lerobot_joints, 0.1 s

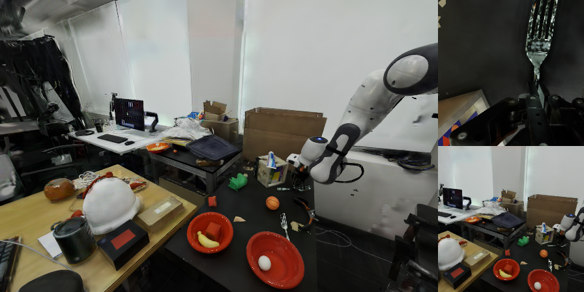R joints -24 67 -4 -97 -22 181 -52, 597 -287 22, 23 -19 -95, -71 63 -30, 7. Camera 322 527 563, 70 -61 -36, -66 -76 1
{"j1.pos": -23.7, "j2.pos": 66.9, "j3.pos": -4.4, "j4.pos": -96.8, "j5.pos": -22.2, "j6.pos": 180.7, "j7.pos": -52.4, "grip.pos": 8}

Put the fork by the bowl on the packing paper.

{"j1.pos": -23.5, "j2.pos": 66.6, "j3.pos": -4.6, "j4.pos": -97.1, "j5.pos": -22.2, "j6.pos": 180.6, "j7.pos": -52.3, "grip.pos": 0}
